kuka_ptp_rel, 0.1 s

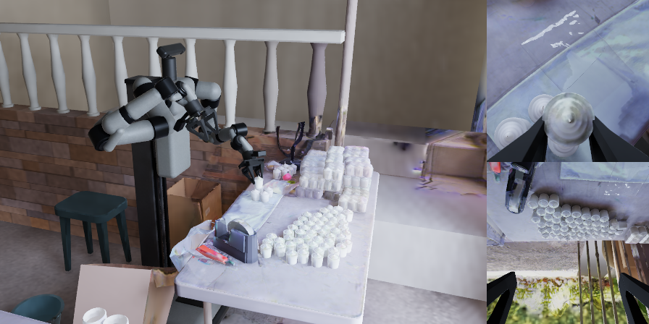R joints 48 80 112 -139 23 -66 -92, 282 -241 373, 57 1 -82, -2 100 1, 89. L joints 15 34 -26 -148 14 71 -4, 365 32 99, 49 -44 -75, -64 -77 4, 35. Camera 939 -1641 830, -33 88 -34, 93 36 0

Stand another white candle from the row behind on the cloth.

L: PTP_REL {A1 -2.33, A2 7.53, A3 -4.42, A4 -0.09, A5 3.36, A6 -7.46, A7 2.31}
L: GRIP(23.9)
